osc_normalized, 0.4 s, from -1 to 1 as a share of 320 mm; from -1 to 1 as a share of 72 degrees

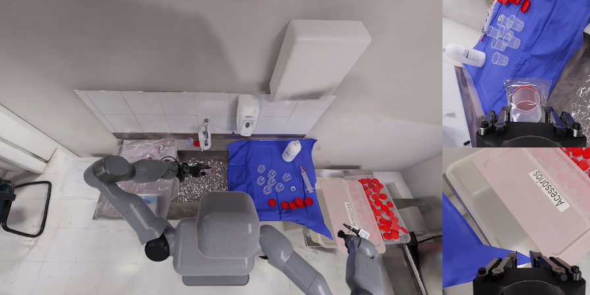R 54 -751 426, 28 -29 -92, -57 -82 8, 22. L 414 44 515, 23 -75 -62, -48 46 -74, 46. Camera -20 -11 1637, 47 -2 -88, 0 -100 2

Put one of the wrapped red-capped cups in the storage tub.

[0.000, 0.000, 0.000, 0.000, 0.000, 0.000, 0.49, -0.145, -0.355, -0.037, -0.150, 0.196, 0.127, 0.03]
